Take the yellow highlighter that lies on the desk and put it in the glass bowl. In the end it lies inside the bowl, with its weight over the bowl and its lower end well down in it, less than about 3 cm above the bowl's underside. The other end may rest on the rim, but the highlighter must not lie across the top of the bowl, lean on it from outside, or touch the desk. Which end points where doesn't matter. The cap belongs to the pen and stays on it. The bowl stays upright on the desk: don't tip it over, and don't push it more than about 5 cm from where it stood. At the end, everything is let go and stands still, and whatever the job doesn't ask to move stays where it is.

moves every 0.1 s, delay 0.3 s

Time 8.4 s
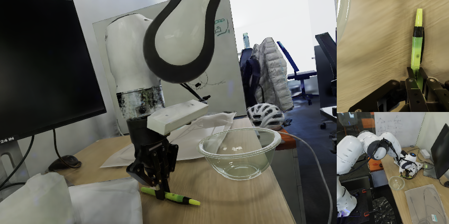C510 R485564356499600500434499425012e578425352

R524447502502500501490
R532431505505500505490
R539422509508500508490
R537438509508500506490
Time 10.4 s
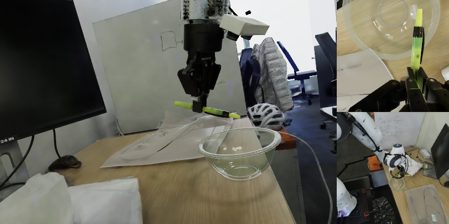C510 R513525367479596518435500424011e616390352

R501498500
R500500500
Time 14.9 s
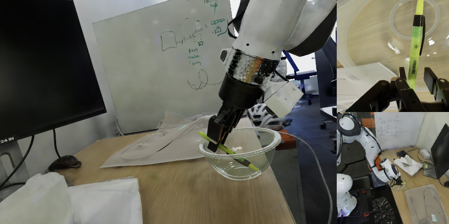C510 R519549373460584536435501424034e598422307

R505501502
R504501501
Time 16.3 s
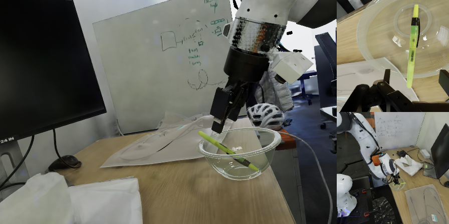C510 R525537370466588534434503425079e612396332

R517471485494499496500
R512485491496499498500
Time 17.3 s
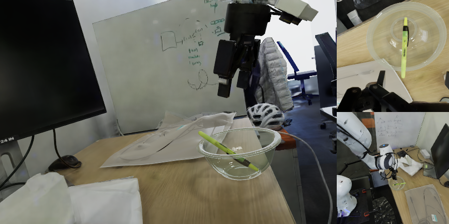C510 R531521363473594522435499424088e633385360

hold
hold
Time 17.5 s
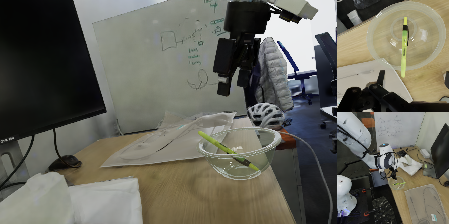C510 R531521364473594522435499424088e633384361

hold
hold
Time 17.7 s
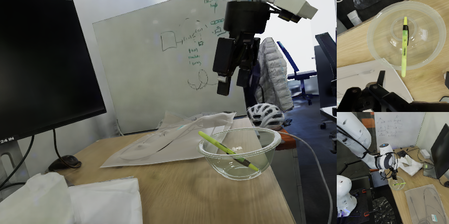C510 R531521364473594522434499425088e634384361

hold
hold
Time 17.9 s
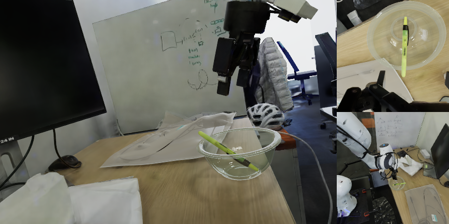C510 R531521364473594522434499425088e634384361

hold
hold
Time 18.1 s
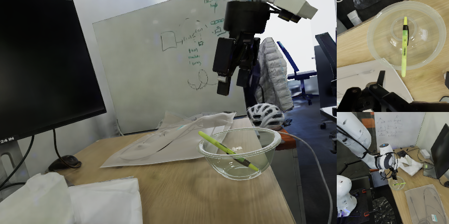C510 R531521364473594522434499425088e634384361

hold
hold
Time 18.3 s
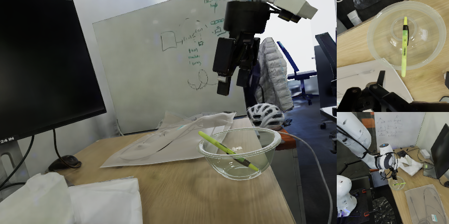C510 R531521364473594522434499425088e634384361

hold
hold
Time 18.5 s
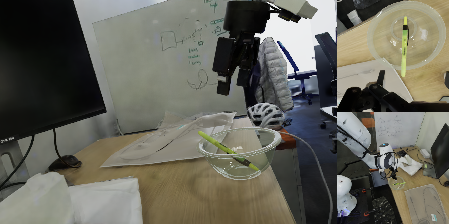C510 R531521364473594522434499425088e634384361

hold
hold
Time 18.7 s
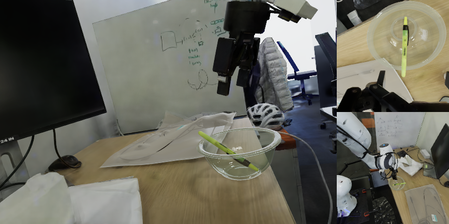C510 R531521364473594522434499425088e634384361

done
